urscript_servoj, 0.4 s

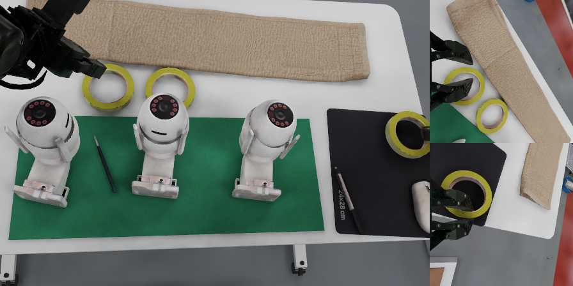R joints -56 -64 77 -44 -59 21 37, 494 -622 32, 49 12 -86, 26 -97 1, 16. L joints -66 27 -66 -68 54 57 -9, 621 111 66, 39 -33 -86, -64 -76 0, 33. Camera 152 -3 851, 35 -15 -93, -5 -99 14
servoj([-0.9845, -1.1201, 1.3379, -0.7606, -1.0350, 0.3723, 0.6464]) # right
rq_move(212) # right
servoj([-1.1445, 0.4706, -1.1559, -1.1799, 0.9462, 0.9913, -0.1583]) # left
rq_move(168) # left

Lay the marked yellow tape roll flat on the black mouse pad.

servoj([-0.9696, -1.0841, 1.3404, -0.7013, -1.0313, 0.3415, 0.6618]) # right
rq_move(255) # right
servoj([-1.1434, 0.4634, -1.1633, -1.1489, 0.9373, 0.9799, -0.1738]) # left
rq_move(165) # left
